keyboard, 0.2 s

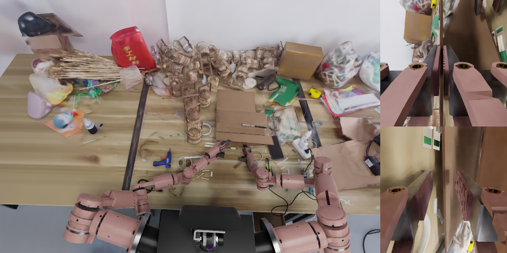R 331 1236 642, -6 47 88, -2 -88 47, 25. L 214 1145 636, 70 25 67, -3 95 -32, 3. Camera 1267, -1 84 55, 100 1 0

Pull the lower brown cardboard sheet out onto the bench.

R> a1 f2 w7 x1 L> x3
